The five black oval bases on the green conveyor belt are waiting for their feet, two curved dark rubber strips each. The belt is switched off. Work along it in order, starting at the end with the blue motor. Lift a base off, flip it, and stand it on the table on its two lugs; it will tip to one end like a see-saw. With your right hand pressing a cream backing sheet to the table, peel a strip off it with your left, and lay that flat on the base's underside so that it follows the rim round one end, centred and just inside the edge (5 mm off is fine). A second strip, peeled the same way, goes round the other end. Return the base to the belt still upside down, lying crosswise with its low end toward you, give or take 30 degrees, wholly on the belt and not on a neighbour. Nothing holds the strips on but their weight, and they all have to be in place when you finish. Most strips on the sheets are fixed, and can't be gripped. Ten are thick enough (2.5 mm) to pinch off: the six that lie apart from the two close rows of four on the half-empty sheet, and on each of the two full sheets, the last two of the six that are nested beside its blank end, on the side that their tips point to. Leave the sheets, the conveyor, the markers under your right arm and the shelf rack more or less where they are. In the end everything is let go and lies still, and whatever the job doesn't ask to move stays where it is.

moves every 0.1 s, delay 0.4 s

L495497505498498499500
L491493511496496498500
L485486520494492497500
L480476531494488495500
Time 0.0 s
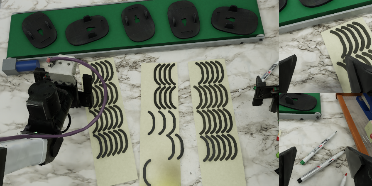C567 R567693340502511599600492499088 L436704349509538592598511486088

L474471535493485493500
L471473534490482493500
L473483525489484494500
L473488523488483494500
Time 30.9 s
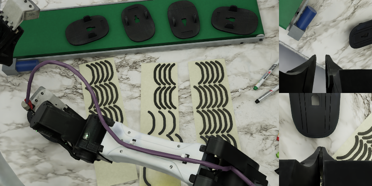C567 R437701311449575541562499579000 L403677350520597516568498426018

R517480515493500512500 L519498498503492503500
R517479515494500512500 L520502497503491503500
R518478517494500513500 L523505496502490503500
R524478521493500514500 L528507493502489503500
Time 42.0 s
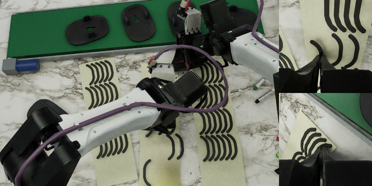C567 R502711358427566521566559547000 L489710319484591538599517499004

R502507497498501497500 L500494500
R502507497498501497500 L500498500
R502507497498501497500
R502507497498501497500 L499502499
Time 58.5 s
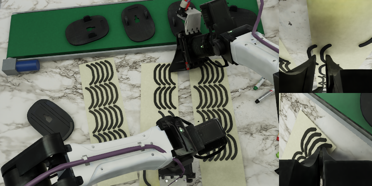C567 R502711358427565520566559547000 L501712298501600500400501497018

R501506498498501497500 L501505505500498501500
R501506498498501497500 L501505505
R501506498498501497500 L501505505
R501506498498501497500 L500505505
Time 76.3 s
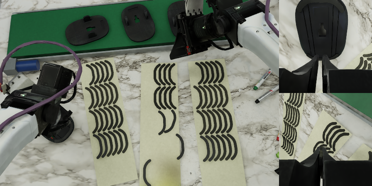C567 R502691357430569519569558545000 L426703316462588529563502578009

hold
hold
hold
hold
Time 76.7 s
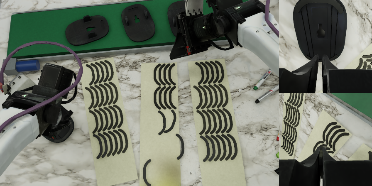C567 R502691357430569519569558545000 L426703317462588529562501578009

hold
hold
hold
L500500499500500500540
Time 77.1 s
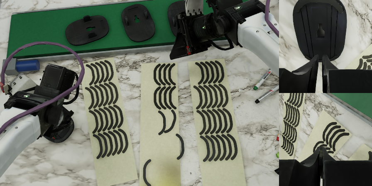C567 R502691357430569519569558545000 L426704317460587530562502578009

L500500499500500500540
L500499499500500500540
L500499500500500500540
L504504497501500500536
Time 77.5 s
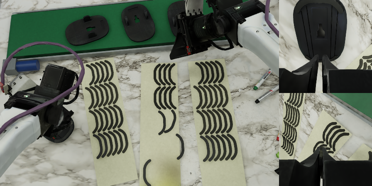C567 R502691357430569519569558545000 L426704317460587530562502578014

L509509494501500500522
L512513492
L511513493
L507509498503498499500
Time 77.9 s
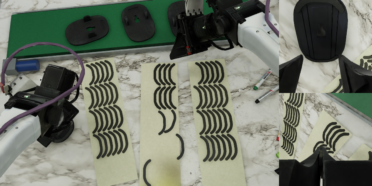C567 R502691357430569519569558545000 L426704316460587530562502578075

L504508499503497499500
L503508500502497499500
L501508502
L499508503
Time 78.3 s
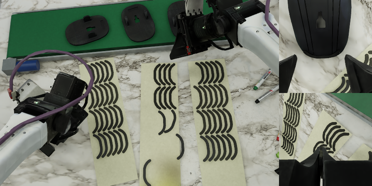C567 R502691357430569519569558545000 L429708313460587530563502577087

L497506504
L496504505
L495503505
L493503505
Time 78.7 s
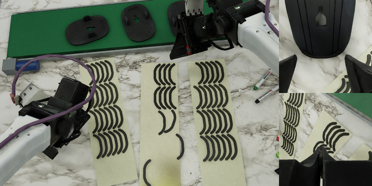C567 R502691357430569519569558545000 L430710313460587530562501578087

L492502504
L492502504
L494501502
L496501501
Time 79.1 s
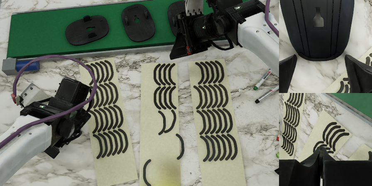C567 R502691357430569519569558545000 L430711314461587531561500579087

L497501500
L498501500
L497501500
L498501500
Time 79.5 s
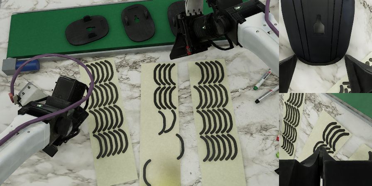C567 R502691357430569519569558545000 L429712315460586531561499579087

hold
hold
hold
hold
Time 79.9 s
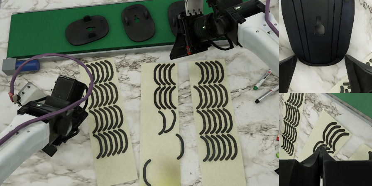C567 R502691357430569519569558545000 L428712315460586531561500579087

L501500500501500499494
L501500500501500499494
L501500500501500499489
L501499499500500499489
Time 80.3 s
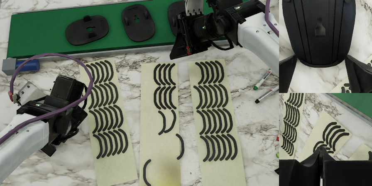C567 R502691357430569519569558545000 L428712315460586531562501579087

L501499499500500500489
L501499499500500500494
L501497500501500499483
L501495501502500499483
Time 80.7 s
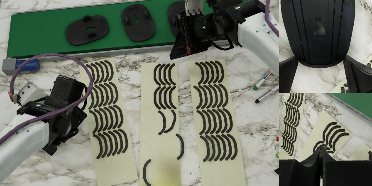C567 R502691357430569519569558545000 L428712315460586531562500579080

L502491503505500498484
L502486505507500498490
L501479504505500499490
L500473503503500500490
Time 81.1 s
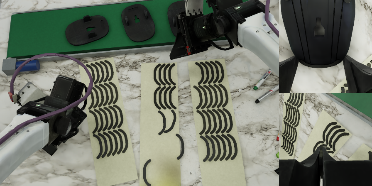C567 R502691357430569519569558545000 L428712315460586531562500579080

L499463501
L500452502499500501490
L496443511498503501490
L491442516495507501490
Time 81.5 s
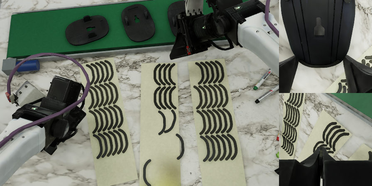C567 R502691357430569519569558545000 L428709315462586535562495578080

L485454523493512502490
L483468528492516502490
L486483525491517502490
L488489530493519501490
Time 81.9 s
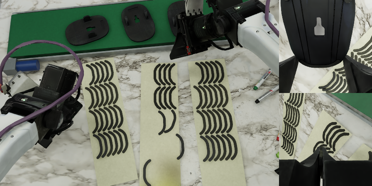C567 R502691357430569519569558545000 L428696318463586536562494578080

L488487537495521500490
L490487537498519500490
L489487543500520500490
L490488546502521500490
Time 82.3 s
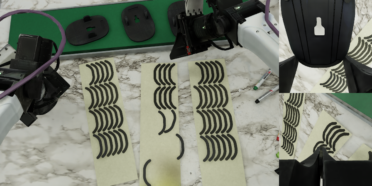C567 R502691357430569519569558545000 L423687327466588535569498572080

L491488546503519500490
L489489551504519500490
L488489552505520500490
L489489548505519500490
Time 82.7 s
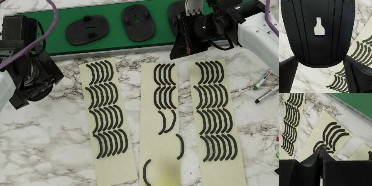C567 R502691357430569519569558545000 L419686335472590534580502560080

L488490550506519500490
L488490551506520500490
L490490549506518500490
L488492551507519500490
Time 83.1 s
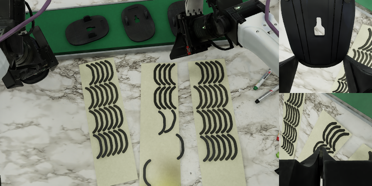C567 R502691357430569519569558545000 L415685347479591536588502547080

L488494551507520501490
L490494548507518500490
L489500548507518501490
L490506545507518501490
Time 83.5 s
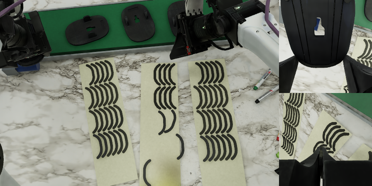C567 R502691357430569519569558545000 L411685358485591540594501533080

L491507543507517501490
L494511535507513500490
L498511527508509500490
L500509521508506500490
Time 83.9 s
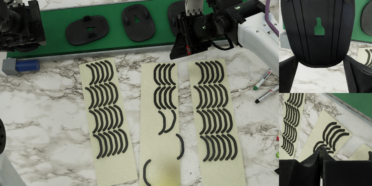C567 R502691357430569519569558545000 L408687369491590543598501518080

L501509518508504500490
L501508515506503500490
L501508513505502499490
L501507513505502499490
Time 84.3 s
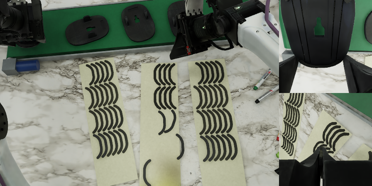C567 R502691357430569519569558545000 L405693375496590544600501508080

L501509512505501499490
L501511511504501499490
L501511511504501499490
L501507512504501499490
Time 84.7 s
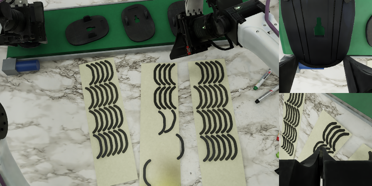C567 R502691357430569519569558545000 L405696376496589546600501506080

L501505511504501499490
L501502511504501499490
L501501510504501499490
L501501510504501499490
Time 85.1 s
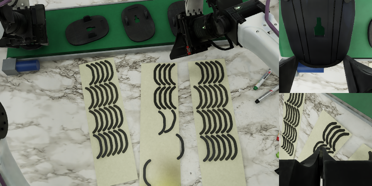C567 R502691357430569519569558545000 L405699376496589546600501506080

L502501509504501499490
L501501508503501499490
L501502506
L501501504
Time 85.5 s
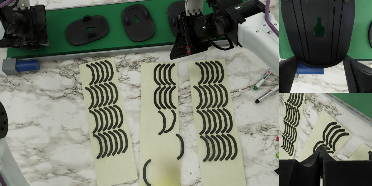C567 R502691357430569519569558545000 L405699377496588547600501506080

L500499502
L500497501
L500496501
L499496501
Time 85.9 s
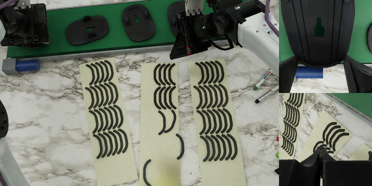C567 R502691357430569519569558545000 L406700379497587549600500505080

L500496501
L499496501
L500496501
L500496501
L500496501
L499499501
L499501501
L499503501
L499506501
L499508500
L500510500
L500513498
L500515496
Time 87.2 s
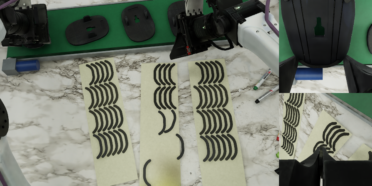C567 R502691357430569519569558545000 L406700379498587549600500505080

L500517495
L500518495
L500517495
L500517495
